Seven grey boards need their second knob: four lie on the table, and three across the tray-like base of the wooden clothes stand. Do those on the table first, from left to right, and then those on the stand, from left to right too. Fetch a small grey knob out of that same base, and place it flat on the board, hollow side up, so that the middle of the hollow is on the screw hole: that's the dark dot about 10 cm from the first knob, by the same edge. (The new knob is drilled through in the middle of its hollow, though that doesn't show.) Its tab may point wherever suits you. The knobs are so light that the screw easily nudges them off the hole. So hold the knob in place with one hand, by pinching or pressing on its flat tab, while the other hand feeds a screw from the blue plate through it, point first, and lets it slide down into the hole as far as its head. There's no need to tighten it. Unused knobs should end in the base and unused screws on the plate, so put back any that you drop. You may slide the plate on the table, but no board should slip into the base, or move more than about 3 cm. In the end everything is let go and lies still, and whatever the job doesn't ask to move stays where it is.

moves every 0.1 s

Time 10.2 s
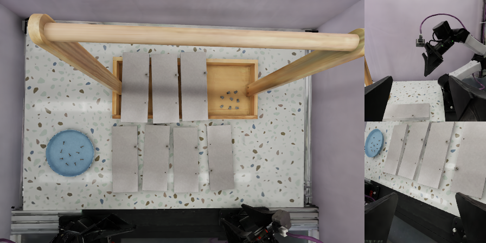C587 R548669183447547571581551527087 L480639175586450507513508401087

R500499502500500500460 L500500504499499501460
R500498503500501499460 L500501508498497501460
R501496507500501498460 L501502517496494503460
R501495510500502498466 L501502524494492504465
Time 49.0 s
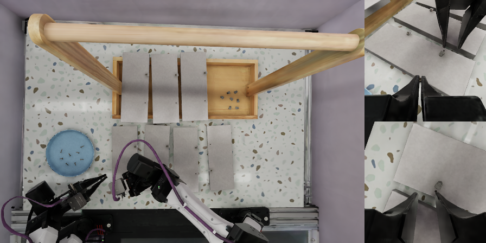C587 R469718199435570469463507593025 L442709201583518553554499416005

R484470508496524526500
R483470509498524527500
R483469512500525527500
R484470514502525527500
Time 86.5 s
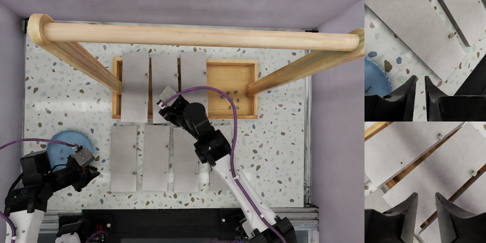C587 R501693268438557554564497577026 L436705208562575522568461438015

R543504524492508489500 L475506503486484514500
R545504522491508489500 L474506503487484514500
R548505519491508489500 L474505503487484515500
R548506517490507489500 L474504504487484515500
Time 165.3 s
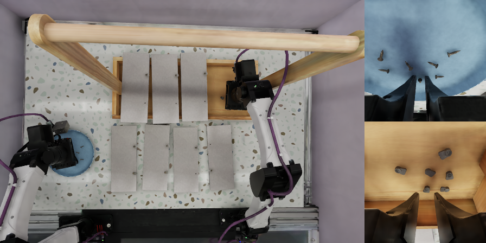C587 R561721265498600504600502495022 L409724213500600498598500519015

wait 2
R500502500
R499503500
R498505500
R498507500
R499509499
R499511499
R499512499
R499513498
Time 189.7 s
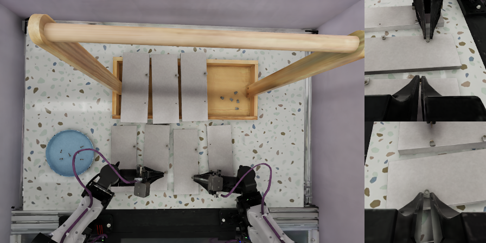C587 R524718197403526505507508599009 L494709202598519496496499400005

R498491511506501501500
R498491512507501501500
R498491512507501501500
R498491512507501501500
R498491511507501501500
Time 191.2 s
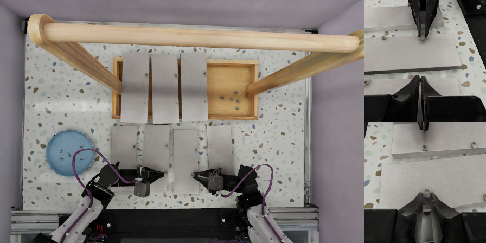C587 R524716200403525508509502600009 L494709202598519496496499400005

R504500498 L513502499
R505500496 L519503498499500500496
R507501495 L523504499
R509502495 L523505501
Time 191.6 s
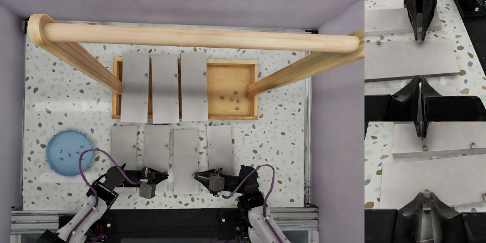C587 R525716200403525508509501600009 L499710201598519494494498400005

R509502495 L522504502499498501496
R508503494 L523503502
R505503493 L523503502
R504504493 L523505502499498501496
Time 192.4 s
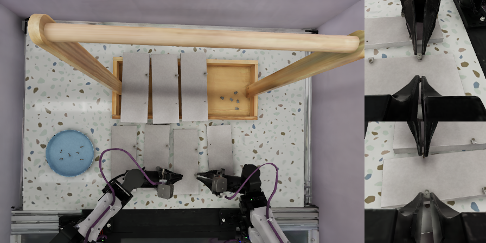C587 R527716199404525508509501600009 L512711200598521493494497400005

R501505496 L516507501498497502496
R501504497 L514504502
R501504497 L512506501
R501504496 L512508500
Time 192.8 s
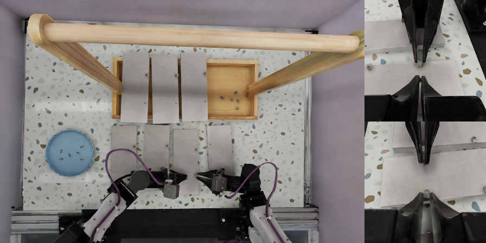C587 R527717200404525508509501600009 L516711200598522495495497400005

R501504496 L512508500
R502504495 L509506500
R502504495 L509505501
R502504495 L509505500
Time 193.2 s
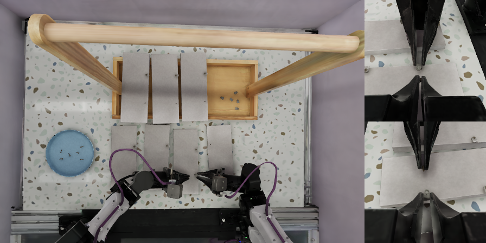C587 R527717200403525508508501600009 L518711199597522495496496400005

R501504495 L509505500
R501503495 L507505500
R500503496 L505504501
R501502497 L504504501
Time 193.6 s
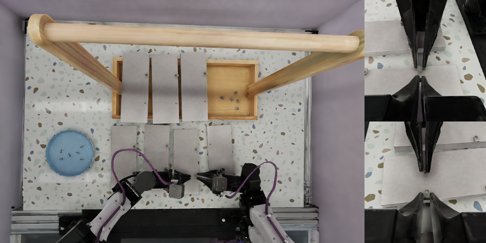C587 R527718199403524507508502600009 L519712199597522495496496400005

R500502498 L504504501
L503504501
L503503500
L502500501
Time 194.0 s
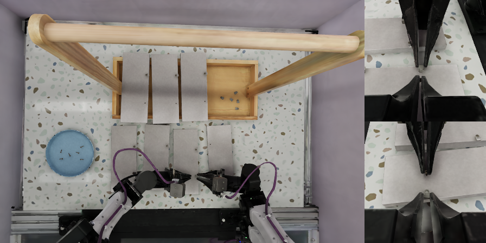C587 R527718199403524507508502600009 L520713199597524495497495400005

L502498501
L501498501
hold
hold
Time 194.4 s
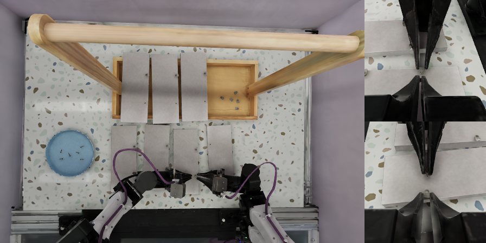C587 R527718199403524507508501600009 L520713200597522496497496400005

hold
hold
L501501499
L503501499
R500501500 L507501499
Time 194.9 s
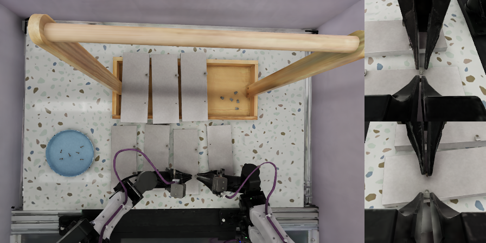C587 R527718199403524507508502600009 L521713199597523496496496400005

R501502500 L509501499
R501502500 L509501500
L508501500
R500501500 L508501501
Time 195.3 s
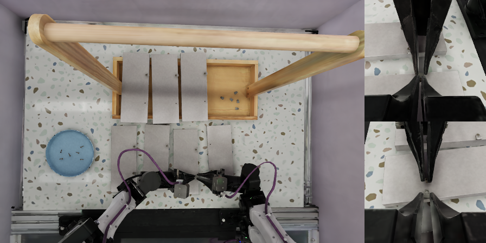C587 R527718198403524507508503600009 L523713199597523495496496400005

L507501501
L506501501
L505502500
L504501501
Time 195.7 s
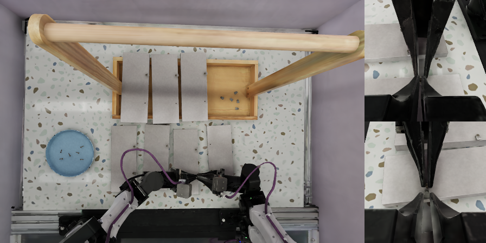C587 R527718199403524507508502600009 L525714199597523495496496400005

L503500501
L502499501
L501499501
hold
hold
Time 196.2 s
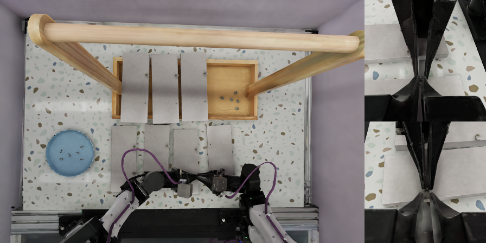C587 R527718199403524507508502600009 L526714199597523496497496400005

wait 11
L500501500
L500502499
L500503499
L499503500
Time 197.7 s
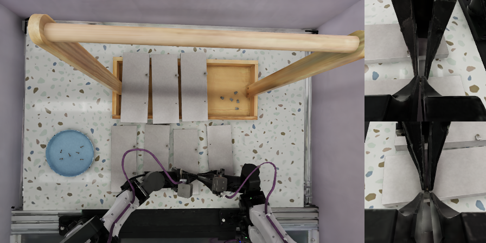C587 R527718199403524507508502600009 L526715199597523496496496400005

L499503500
L499502500
L499502500
hold
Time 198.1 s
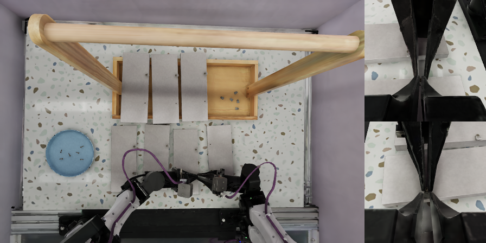C587 R527718199403524507508502600009 L526715199597523496496496400005

L498501500
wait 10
L498501500
L497502502
L497501502
L497501501
L498501500
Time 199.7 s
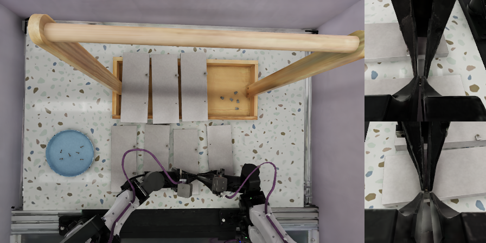C587 R527718199403524507508502600009 L526715199597523496497496400005

L498501501
L498501501
L498501501
L498501501
L498501501
L498502500
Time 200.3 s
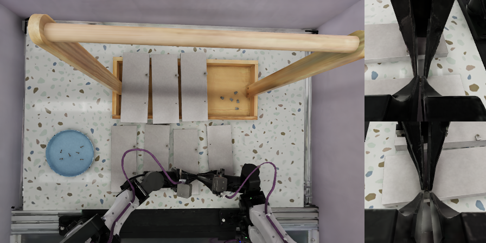C587 R527718199403524507508502600009 L526715199597522495496496400005

L499502501
L499502500
L499502501
L499502500
L499502500
L499502500
L499502501
L499502500
L499502501
L500502501
L500502501
L500502502
L500502502
L500502501
L500502501
L500502501
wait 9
L501501501
L501503501
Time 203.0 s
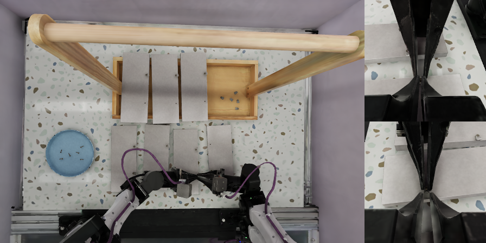C587 R527718199403524507508502600009 L526715199597522494495496400005

L501504501
L500504501
L500503501
L500503501
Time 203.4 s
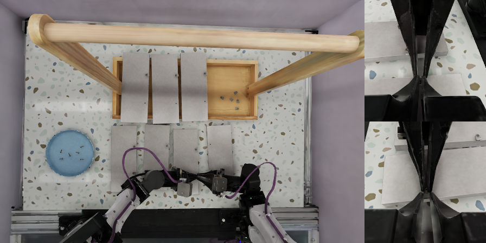C587 R527718199403524507508502600009 L526716199597523494495495400005

L500502501
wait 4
L500500500
L501500499
L500500499501500500514
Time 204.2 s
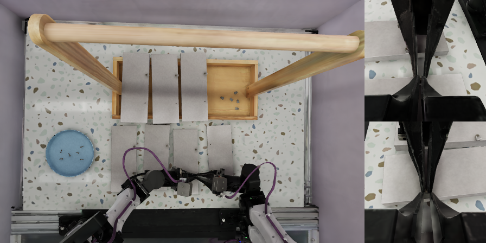C587 R527718199403524507508502600009 L526717199597523494495495400005

L500500499500500500510
L500500499500500500509
L501498497
L502496495
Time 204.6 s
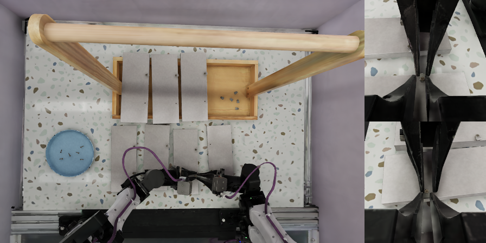C587 R527718199403524507508502600009 L525718200597524495496495400015

L502496496
L502497496
L502497496
L501495496
L501493497
L498490499
L495487501
L492486501
L491485499
L491484500502501498500
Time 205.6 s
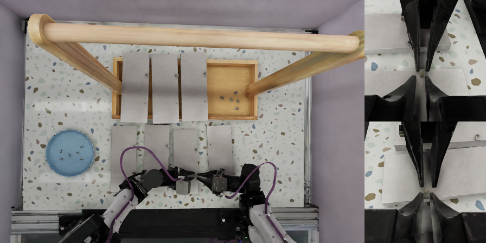C587 R527718199403524507508502600009 L523718200597526496498493400015

L492483499503501497500
L493482499503502496500
L493481499503502496500
L496482499503503496500
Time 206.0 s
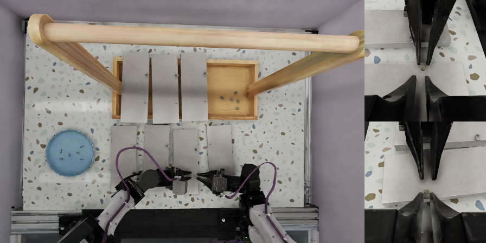C587 R527718199403524507508502600009 L520717200596527498500493400015

L499483498503503496500
L501484497503504496500
L501485496503504496500
L502485496503504496500
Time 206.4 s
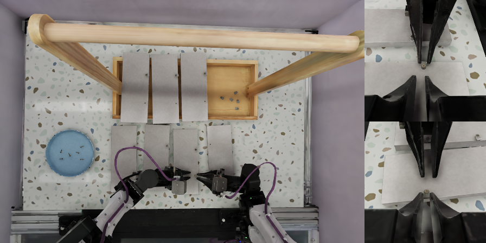C587 R527718199403524507508502600009 L520717200596527498500493400015

L502484496503504495500
L502485497503503495500
L501489498502503497500
L501494500502501498500
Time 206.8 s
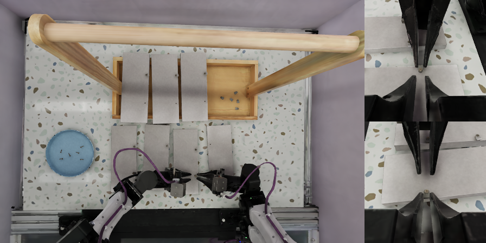C587 R527718199403524507508502600009 L520714199597524495496494400015

L501496501
L501498502
L501499502
hold
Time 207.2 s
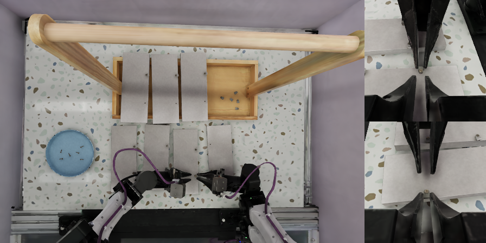C587 R527718199403524507508502600009 L520713199597523495496495400015

hold
hold
hold
hold
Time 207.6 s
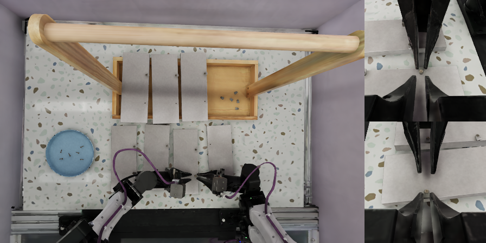C587 R527718199403524507508502600009 L520713199597523495496496400015

R500500500500501500514
R500500500500501500514
R500501500500501500512
R500500504
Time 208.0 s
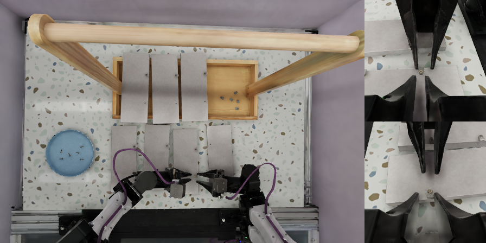C587 R527718197403523506507503600022 L520713199597523495496496400015

R501500505
R501500505
R501500505
R500499504
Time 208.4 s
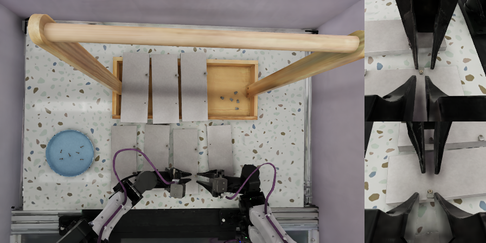C587 R527718197403523506507503600022 L520713199597523495496496400015

R500499504 L500500500
R501496504 L500499500
R502493504 L500498500
R504487503 L500496500
